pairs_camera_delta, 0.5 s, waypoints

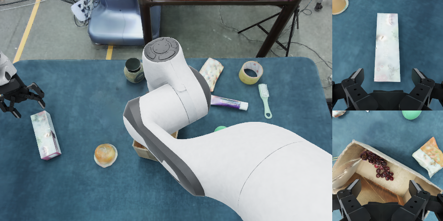R 9 7 725, 6 38 92, 28 88 -38, 85. L -514 3 842, 22 75 62, -90 40 -16, 85. Camera 867, 0 -39 -92

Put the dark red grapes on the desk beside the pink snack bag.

R: position x=-33 y=-9 z=-2 rotation rx=+2.2 ry=+2.7 rz=-6.3 grip=+1 | L: position x=+0 y=+0 z=+0 rotation rx=+0.0 ry=-0.1 rz=+0.0 grip=+1
